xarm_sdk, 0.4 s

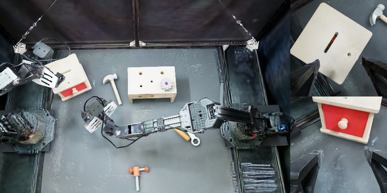R 88 207 94, 64 68 -36, 73 -69 0, 63. L 190 322 195, 45 -27 -85, -50 -87 1, 63. Camera -203 -20 1025, 33 -1 -94, -2 -100 1
right.set_servo_cartesian([87.6, 207.2, 94.3, 179.6, -69.2, 47.1])
right.set_gripper_position(836)
left.set_servo_cartesian([189.7, 322.2, 195.0, 179.7, -31.7, -29.7])
left.set_gripper_position(840)

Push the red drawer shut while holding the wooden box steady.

finish()
